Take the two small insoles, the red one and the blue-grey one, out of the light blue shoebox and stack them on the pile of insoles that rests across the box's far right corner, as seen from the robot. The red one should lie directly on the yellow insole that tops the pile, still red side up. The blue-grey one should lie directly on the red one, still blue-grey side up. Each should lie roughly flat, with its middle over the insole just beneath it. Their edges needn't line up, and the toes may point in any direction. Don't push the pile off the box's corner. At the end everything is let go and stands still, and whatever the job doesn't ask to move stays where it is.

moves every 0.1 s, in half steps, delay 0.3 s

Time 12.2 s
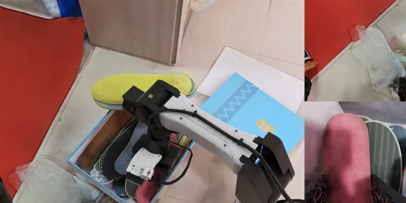C562 R501690296488588453412512546050 L415654278478588542588500547094

R492424512521514529500
R490430511519508528500
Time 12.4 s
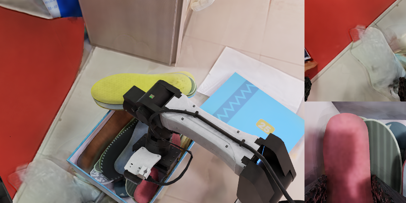C562 R501690296487588454417515553050 L415654278478588542588500547094

R488442510515506523500
R487458512511506519500
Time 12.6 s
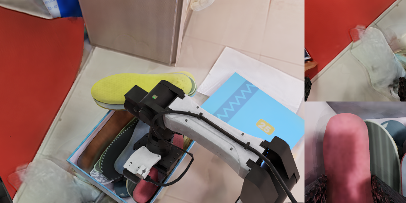C562 R501687296484589457418512556050 L415654278478588542588500547094

R486466511510504516500
R486468511510504516500
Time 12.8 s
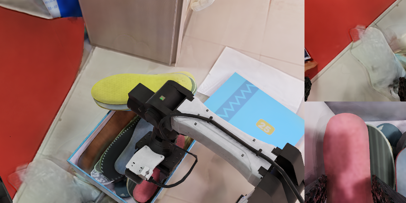C562 R501684296481589460418508557050 L415654278478588542588500547094

R486468511510504516500
R486470511508504515500
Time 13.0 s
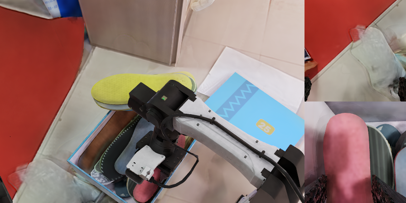C562 R501684296480589460418508557050 L415654278478588542588500547094

R487476509507502513500
R490488506504502509500
R494498504
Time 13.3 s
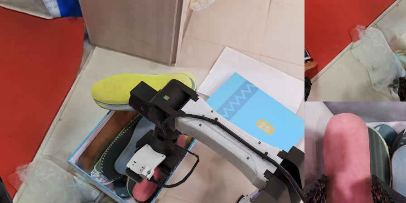C562 R501681297477590462419504558050 L415654278478588542588500547094

R494502504
R495504504
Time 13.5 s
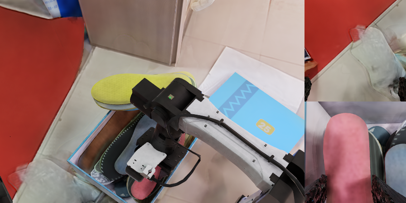C562 R500680297475589463419501559050 L415654278478588542588500547094

R495504504
R495504504
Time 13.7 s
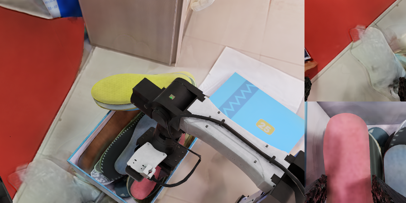C562 R500680297474589463419501559050 L415654278478588542588500547094

R499504502
hold
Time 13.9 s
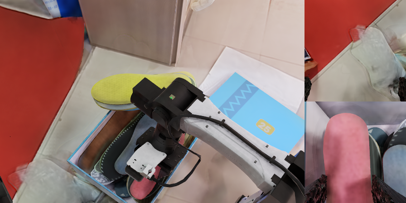C562 R500680297473589464419500559050 L415654278478588542588500547094

hold
R503504499
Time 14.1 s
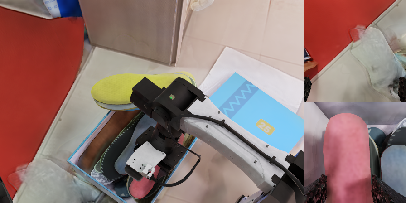C562 R499680297473589464419499559050 L415654278478588542588500547094

R503504499
hold
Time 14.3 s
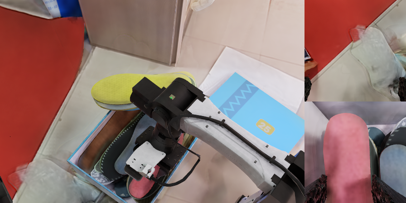C562 R499680298473589464419499559049 L415654278478588542588500547094

hold
hold
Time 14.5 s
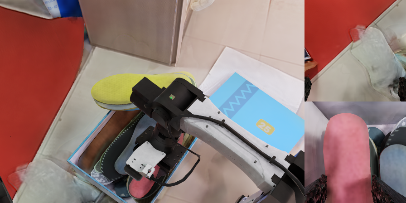C562 R499680298473589464419499559049 L415654278478588542588500547094

hold
hold
